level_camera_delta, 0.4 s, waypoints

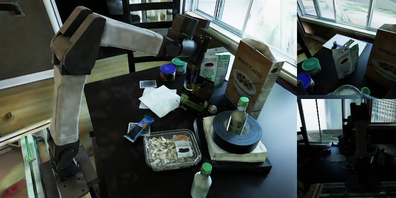R 174 391 670, 59 39 71, 77 1 -64, 50. Camera 634, -2 66 75, 100 2 0

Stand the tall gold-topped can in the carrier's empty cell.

R499531497496501503458
